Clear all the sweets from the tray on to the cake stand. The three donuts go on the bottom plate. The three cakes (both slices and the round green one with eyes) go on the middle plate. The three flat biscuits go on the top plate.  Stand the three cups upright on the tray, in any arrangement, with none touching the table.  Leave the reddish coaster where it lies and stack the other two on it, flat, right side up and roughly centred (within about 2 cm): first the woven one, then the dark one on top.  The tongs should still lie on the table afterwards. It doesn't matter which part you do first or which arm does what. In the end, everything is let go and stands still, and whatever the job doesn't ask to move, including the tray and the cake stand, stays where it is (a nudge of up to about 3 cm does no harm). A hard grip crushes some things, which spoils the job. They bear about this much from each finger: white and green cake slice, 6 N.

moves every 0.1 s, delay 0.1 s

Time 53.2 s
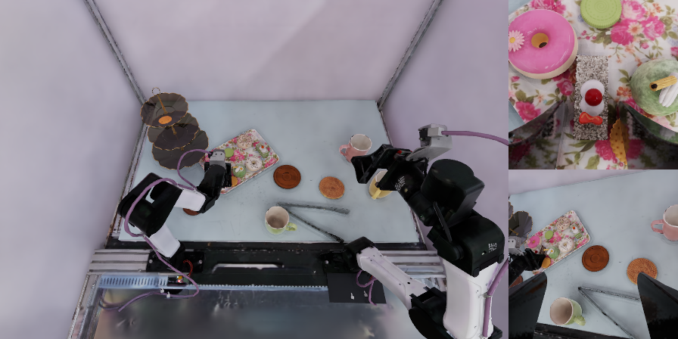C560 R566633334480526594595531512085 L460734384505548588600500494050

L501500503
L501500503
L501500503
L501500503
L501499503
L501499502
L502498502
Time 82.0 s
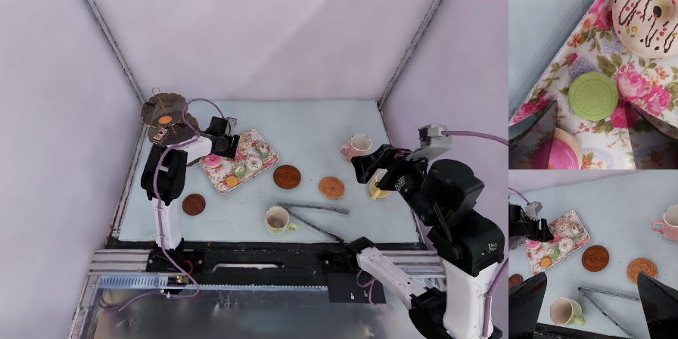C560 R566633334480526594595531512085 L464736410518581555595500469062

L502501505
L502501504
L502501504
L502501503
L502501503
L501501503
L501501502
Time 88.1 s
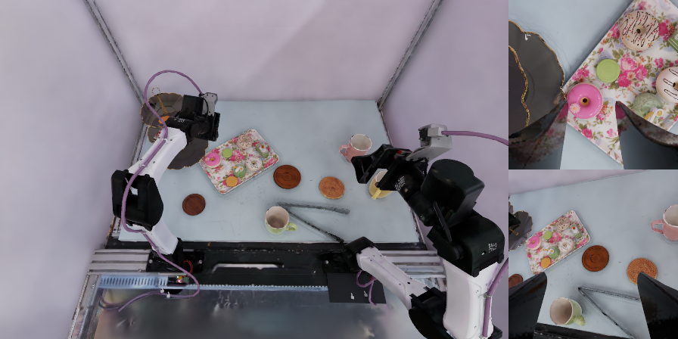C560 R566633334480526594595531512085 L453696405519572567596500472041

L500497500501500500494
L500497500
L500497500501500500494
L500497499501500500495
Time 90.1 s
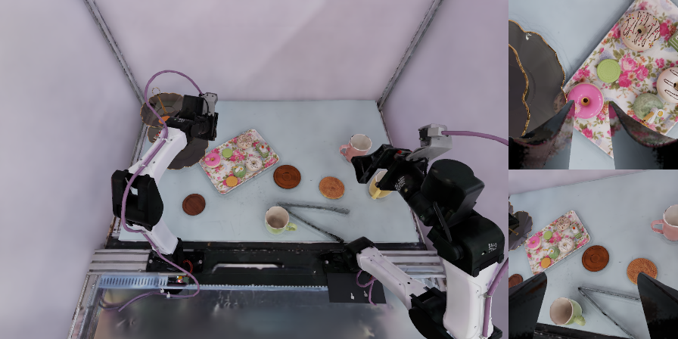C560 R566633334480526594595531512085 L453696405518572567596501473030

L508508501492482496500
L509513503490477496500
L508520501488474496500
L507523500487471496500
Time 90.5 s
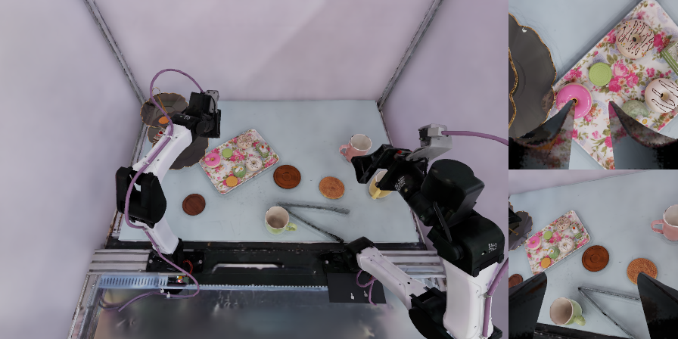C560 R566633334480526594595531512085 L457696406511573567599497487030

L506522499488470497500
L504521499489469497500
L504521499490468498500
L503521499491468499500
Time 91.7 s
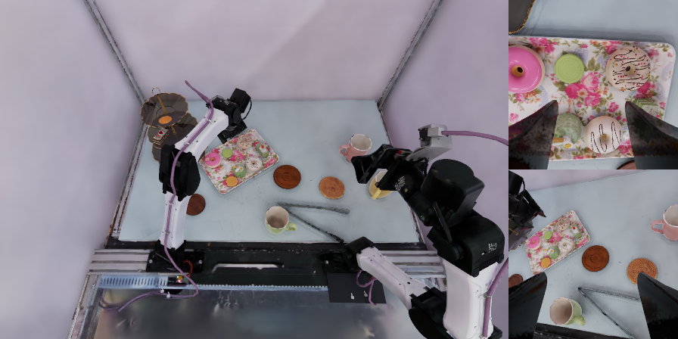C560 R566633334480526594595531512085 L469710411472584546578491563062

L496535485495469511500
L492534484496472512500
L489532484497475512500
L484528484497481512500
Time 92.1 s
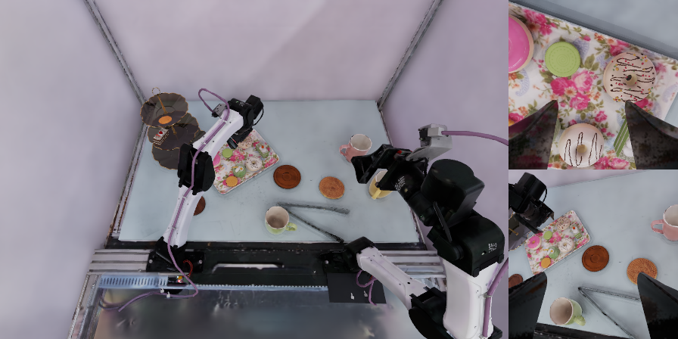C560 R566633334480526594595531512085 L473719411459583537559494580062

L481523487497485511500
L482515490497491509500
L484510492497494508500
L486508493497496508500
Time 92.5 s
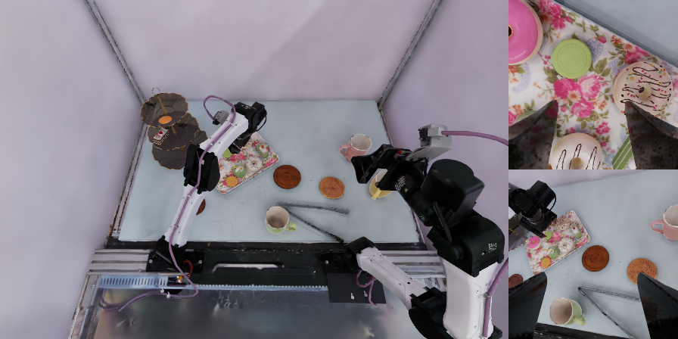C560 R566633334480526594595531512085 L472724409452582531549496587062

L486508493496497508500
L486508493496498508500
L487508493496499507500
L487508492496499507500
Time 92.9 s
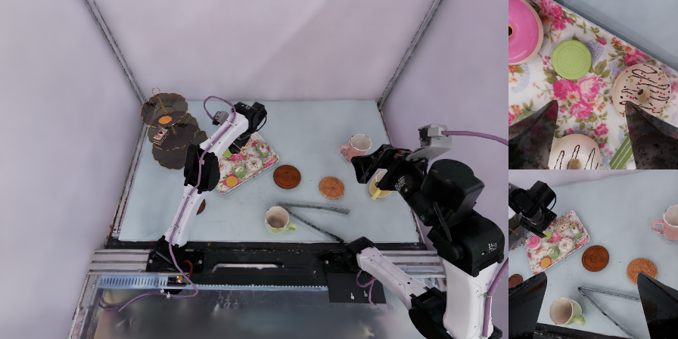C560 R566633334480526594595531512085 L472724410451582531547495588062

L487508492496499507500
L487508492496499507500
L487507493496499507500
L487506493496499507500
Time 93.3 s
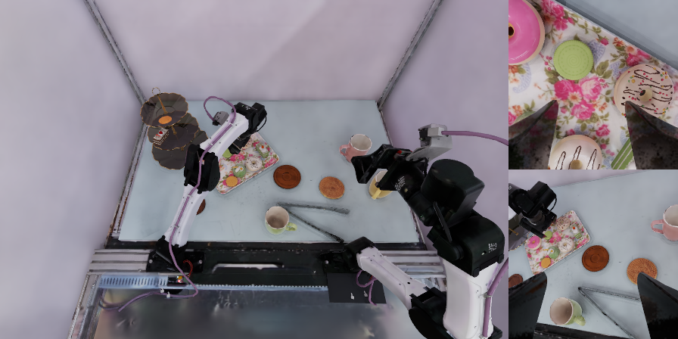C560 R566633334480526594595531512085 L472724409451581530547496588062

L488506494496499506500
L489506493496499506500
L489506493496499506500
L490506493496499506500
L490506493496499506500
L490506493496499506500
L490506493496499505500
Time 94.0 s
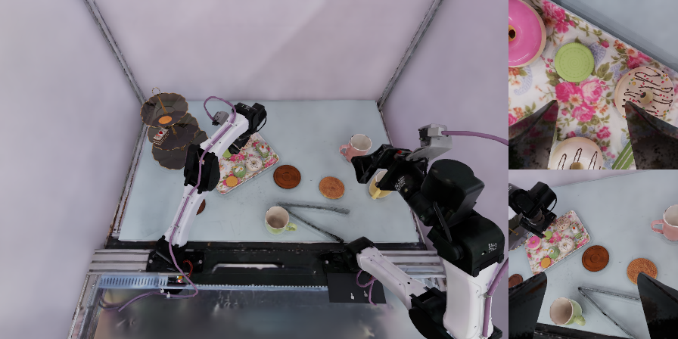C560 R566633334480526594595531512085 L471724409450581531547496588062

L490506493496499505500
L490506493496499505500
L490506493496499505500
L490506493496499505500
L491506494496499505500
L493506495497499504500
L496506496497500503500
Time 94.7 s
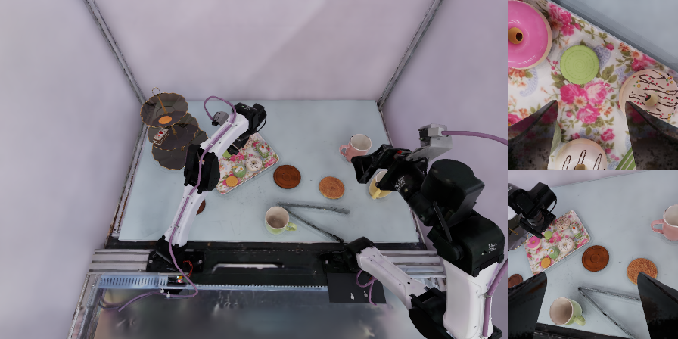C560 R566633334480526594595531512085 L470724408447580529547499588062

L498505498
L498504499
L498504499
L498504499
L493512499
L488520498
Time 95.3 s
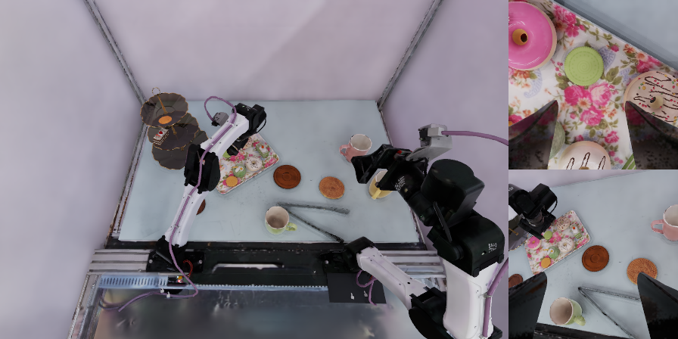C560 R566633334480526594595531512085 L469725408446580528547500588062

L490518499
L492505508504500498500
L496492517508500495500
L495492515508501496500
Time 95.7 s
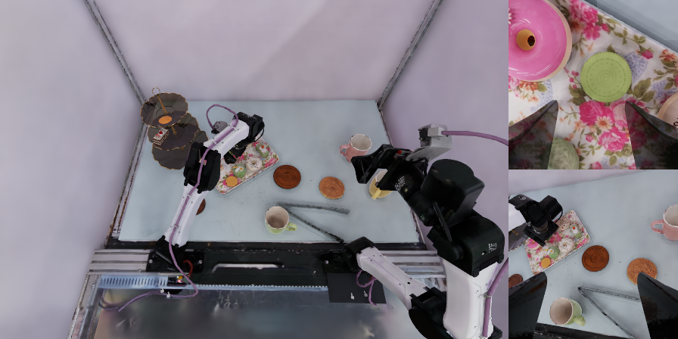C560 R566633334480526594595531512085 L466736404443579522546508588062

L494494513506501496500
L495495511505502497500
L495497511504502497500
L495500510503501498500
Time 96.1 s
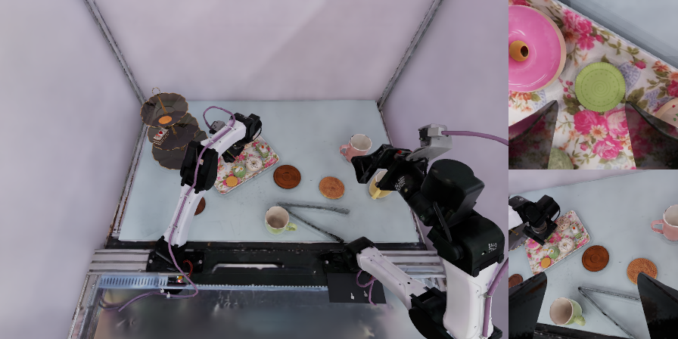C560 R566633334480526594595531512085 L464736406444579526546504589062

L495501509
L495502508
L495503506
L496503504
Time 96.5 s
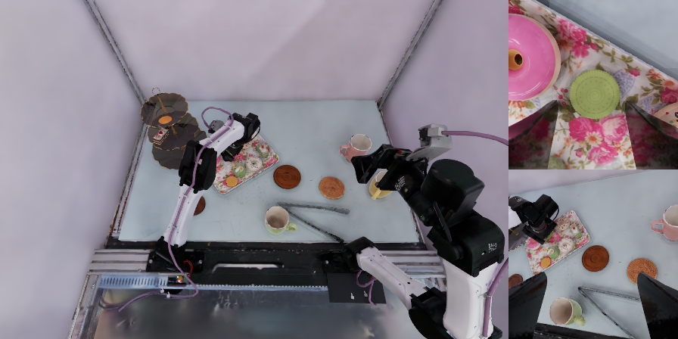C560 R566633334480526594595531512085 L463736408444578527546501589062

L496502503
L497503502
L497502502
L497503501
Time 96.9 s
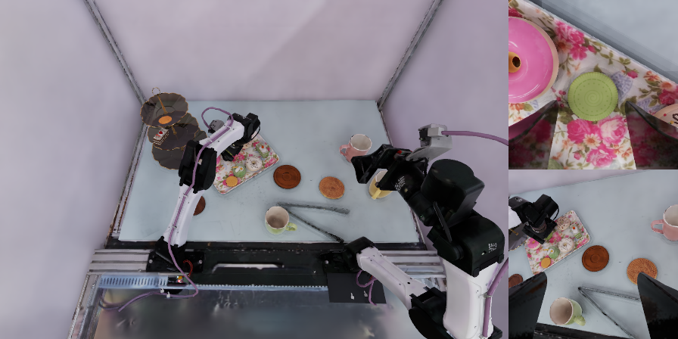C560 R566633334480526594595531512085 L463736408444578528546501589062

L497502501
L497503501
L497502501
L495502503
L493502504
L493502504
L494502503
L496500501498501498500
L497497500498502498500
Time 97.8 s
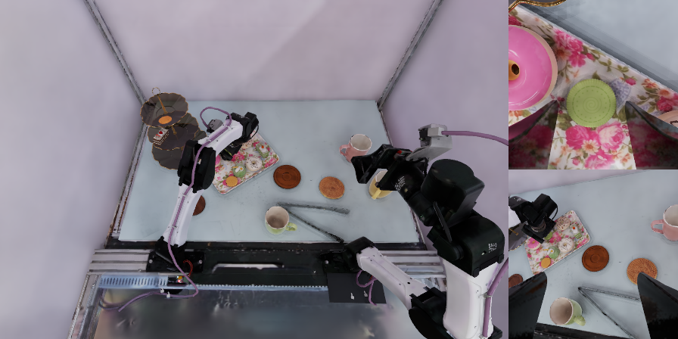C560 R566633334480526594595531512085 L462736410444578529546500589062

L498498500498501498495
L498498499498501498495
L499498499498501498493
L500498499498501498493
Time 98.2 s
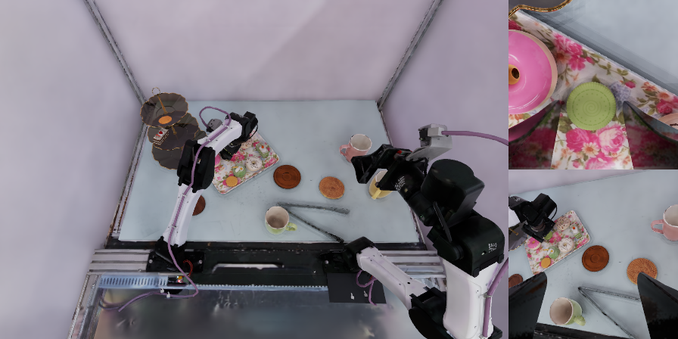C560 R566633334480526594595531512085 L461736410444578529546501589057

L500498498498501498493
L501498498498501498493
L501498498498501498493
L501498498498501498493
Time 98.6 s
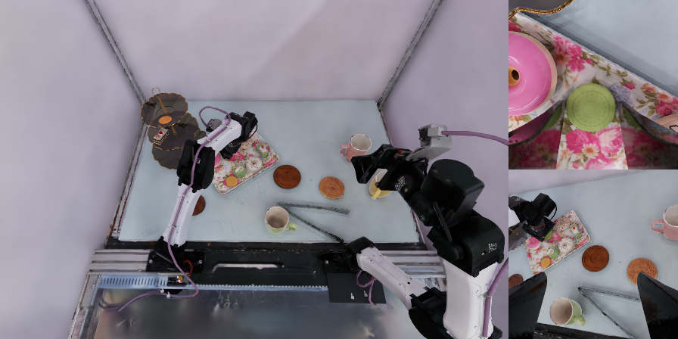C560 R566633334480526594595531512085 L461736410444578529546501589048

L501498498498501498493
L501498498498501498493
L501498498498501498495
L501498498498501498495
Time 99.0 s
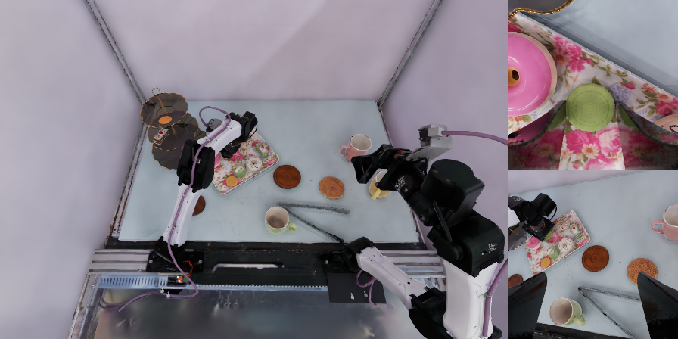C560 R566633334480526594595531512085 L461736410444578529547501588045

L505491503501500497506
L508485508504500496500
L512477510506500495500
L515470512508500495500
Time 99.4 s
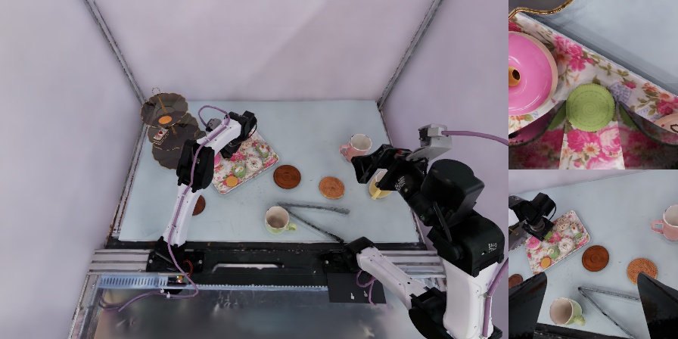C560 R566633334480526594595531512085 L461736410446579528547501588045

L514456511508500496500
L512446507507500498500
L504433501506502501500
L495428493505504504500
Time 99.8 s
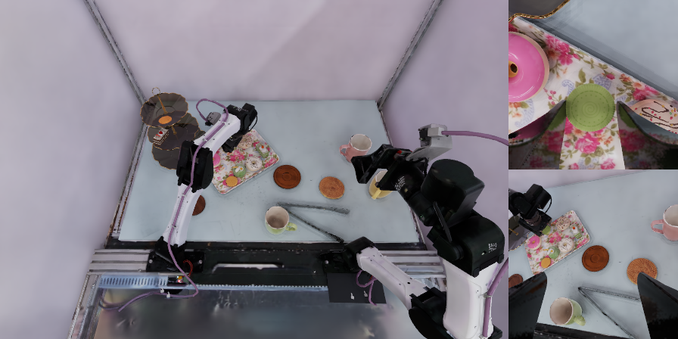C560 R566633334480526594595531512085 L463726413449580531547495588045

L484427483504507508500
L477419480505510511500
L481431487507508509500
L477432486509508511500
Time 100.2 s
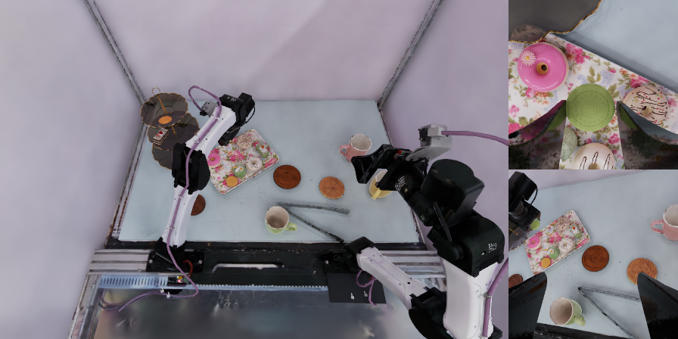C560 R566633334480526594595531512085 L460709409449578534552497585045

L473439485508509513500
L468436484508509515500
L466424488512510515500
L466416497517509515500
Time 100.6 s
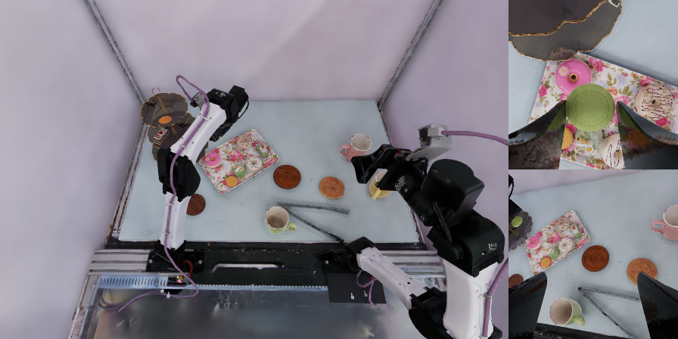C560 R566633334480526594595531512085 L454693403446573541560500580045

L465416503519508516500
L460423518520505517500
L456431530519504518500
L458447533515502516500
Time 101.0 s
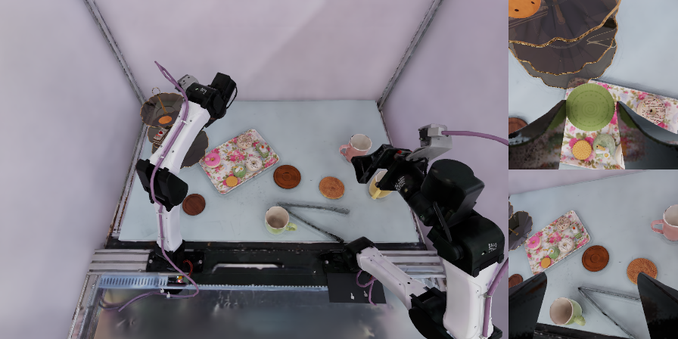C560 R566633334480526594595531512085 L444672402443561555568498573045

L465458531514501513500
L475464525513500510500
L482467520512500508500
L486471516511499506500
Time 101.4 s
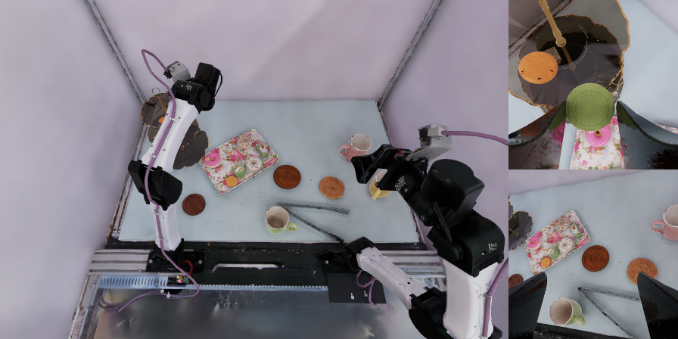C560 R566633334480526594595531512085 L433666409438552559571504571045

L487476513510498505500
L488479512510498503500
L490482511510498502500
L490485510510498502500
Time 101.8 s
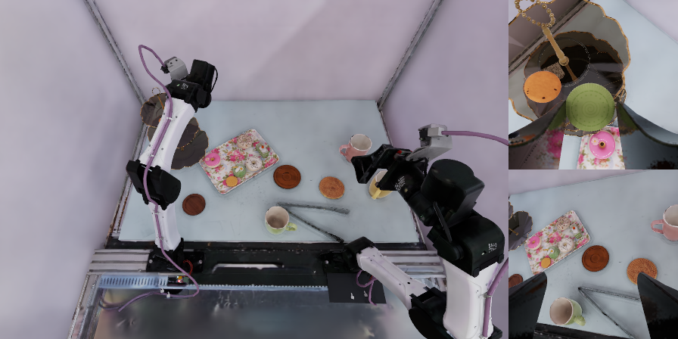C560 R566633334480526594595531512085 L429664412437549560571507570045

L491484510510498502500
L493482510511498501500
L495479509512497500500
L497479507511497499500
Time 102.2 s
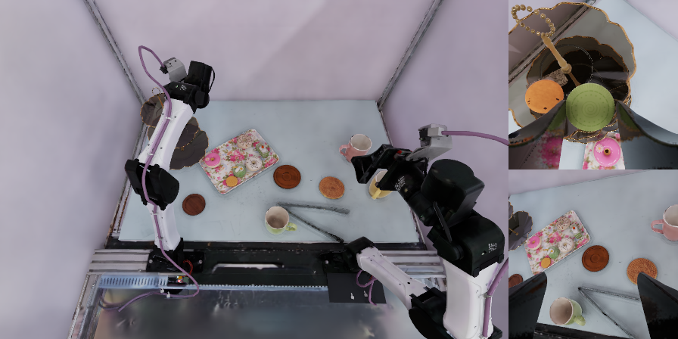C560 R566633334480526594595531512085 L427666414436548560571509569045

L499480505511497499500
L499480504511497499500
L499480504511497499500
L499480504510497499500
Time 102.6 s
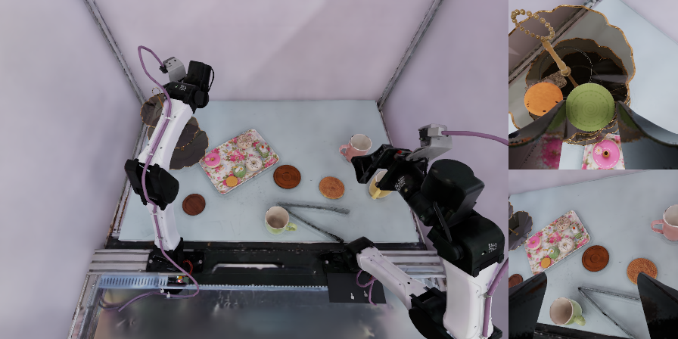C560 R566633334480526594595531512085 L427666414436548560571508570045

L499480504510497499500
L499480504510497499500
L499480504510498499500
L499480504510497499500
L499480504510497499500
L499480504510497499500
L499480504510497499500
L499480504510497499500
L499480504510497499500
L499480504510497499500
L499480504510497499500
L499482503509498499500
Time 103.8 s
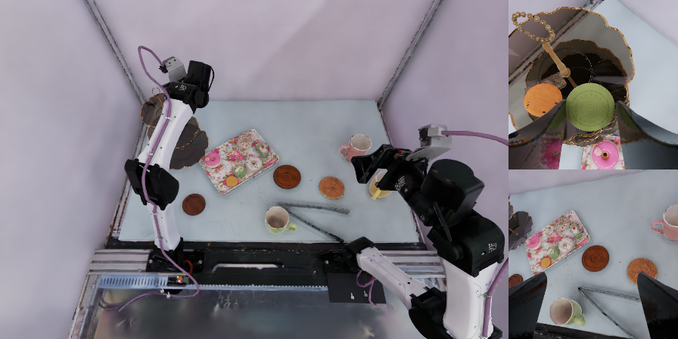C560 R566633334480526594595531512085 L426665414435546561571508570045

L500484502508499499500
L500488501506499499500
L501492500504499500500
L501497500
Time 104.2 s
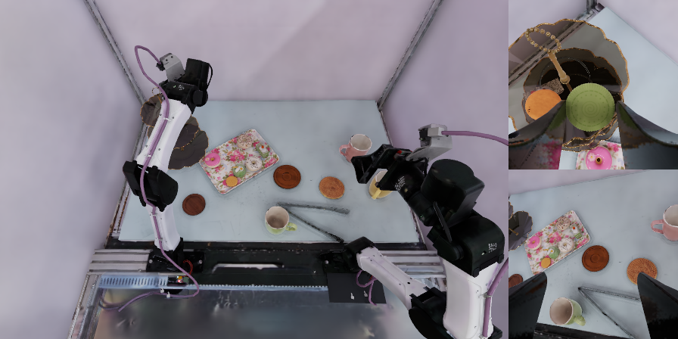C560 R566633334480526594595531512085 L426661415435543563570503571045

hold
hold
L502500501
L498506503
L494513506
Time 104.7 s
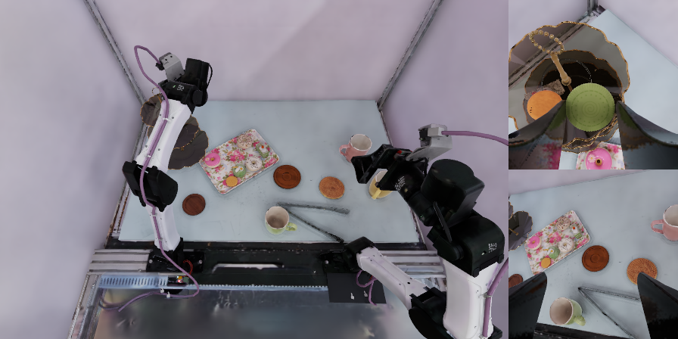C560 R566633334480526594595531512085 L426661415434542562570502572045

L491520508
L489523509
L492521509
L496519508
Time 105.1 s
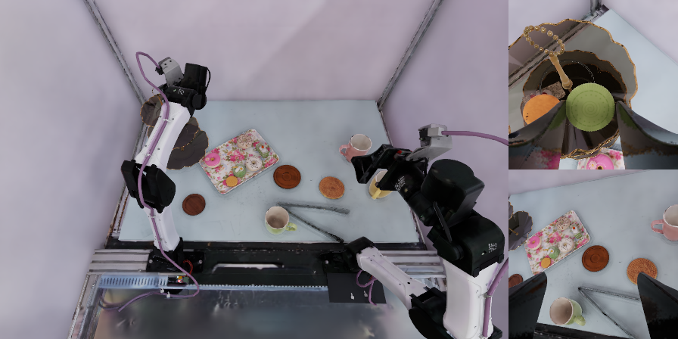C560 R566633334480526594595531512085 L423666416433542561568503573045

L501514507501503498500
L503510505501503498500
L503506504501503498514
L503505502500503498513
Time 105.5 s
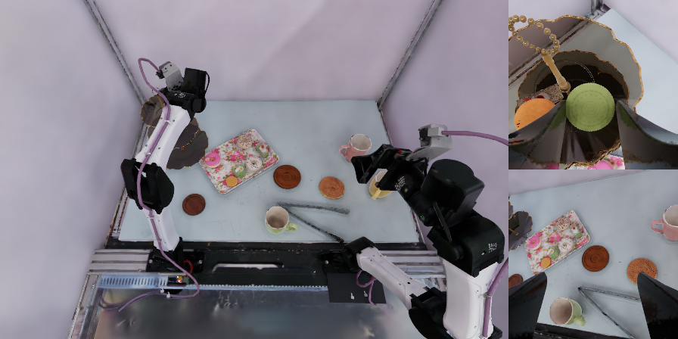C560 R566633334480526594595531512085 L422670417433541561568503573046

L503505502499503498510
L503505501499503498500
L503506501498503499500
L502506501498503499500
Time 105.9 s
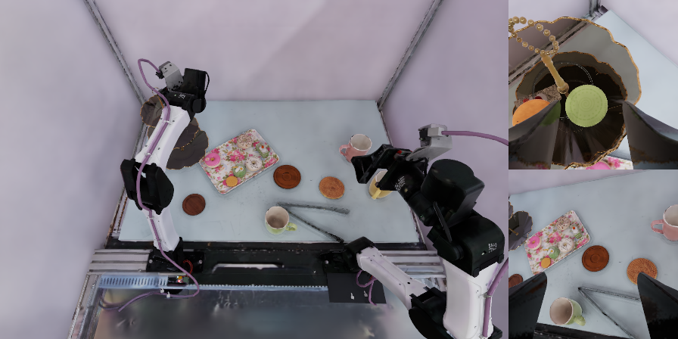C560 R566633334480526594595531512085 L422669418433541562568501573058

L502500502500503498500
L503493503502502498500
L507483500502502498500
L512473496502503498500
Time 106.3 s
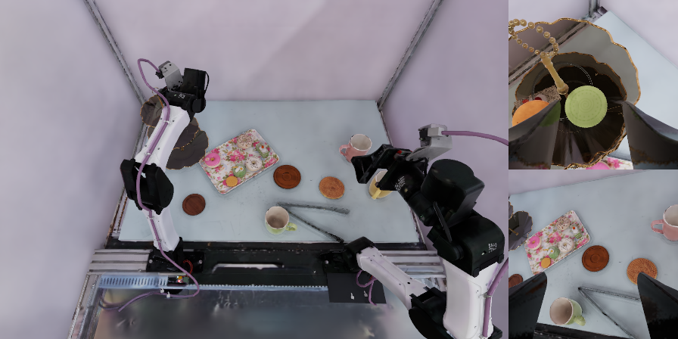C560 R566633334480526594595531512085 L422669418433540562568501573058

L526471487499506498500
L537481478495509499500
L551508469490514500500
L555526463487517500500
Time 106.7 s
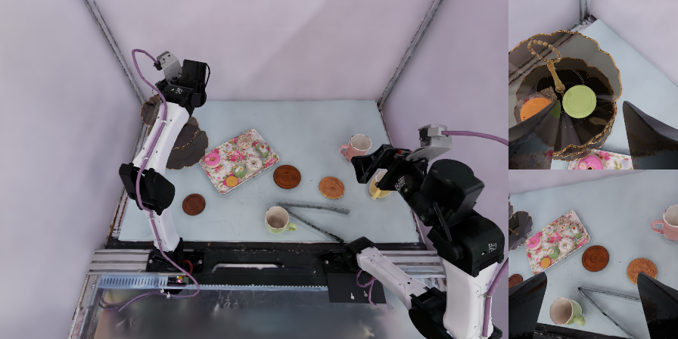C560 R566633334480526594595531512085 L428659416437539567572497569058

L551541459487519500518
L547549460487519499518
L545556463489521498513
L546557468491521496500
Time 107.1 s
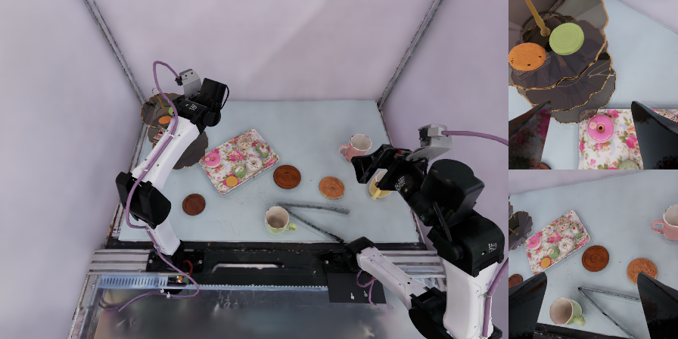C560 R566633334480526594595531512085 L442668402448546572583507556075

L545561472492523494500
L544560475493524493500
L545561478494525493500
L547561479495526492500
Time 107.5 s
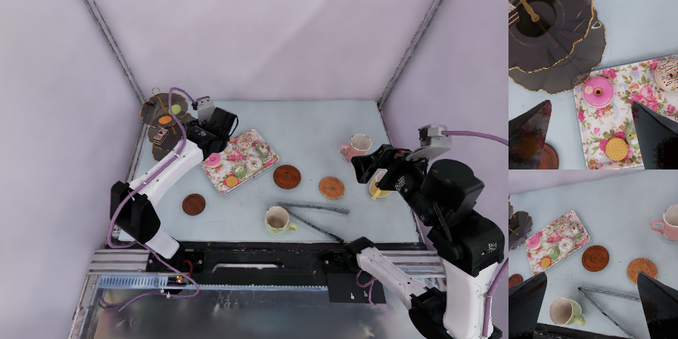C560 R566633334480526594595531512085 L452686391463554576592509538075

L550559478497527492500
L551558477498528492500
L550555477500528493500
L549552479501527493500
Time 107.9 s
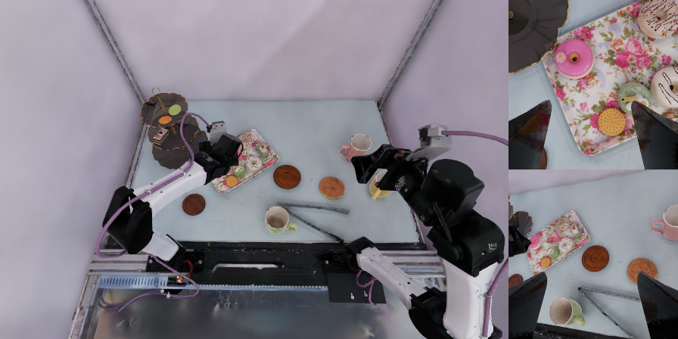C560 R566633334480526594595531512085 L462705382483559579598507516075

L542547487501523494500
L536542494501519494500
L527533503501514495500
L521533506500510497500
